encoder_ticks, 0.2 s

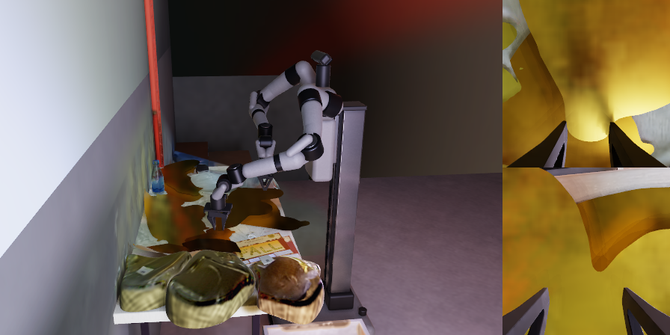R joints -54 21 -89 -116 -44 9 -80, 245 95 106, 1 -1 -100, 8 100 -1, 54. L joints -22 55 -31 -91 -31 0 -73, 453 332 37, -1 -4 -100, -98 21 1, 30. Camera 480 1865 840, -9 -93 -34, -100 10 0
1433,2282,1031,731,1548,2145,1143,54,1793,2678,1701,1011,1695,2045,1221,30

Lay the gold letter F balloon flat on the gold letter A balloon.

1433,2282,1031,731,1548,2145,1143,55,1791,2680,1690,1008,1665,1969,1228,19
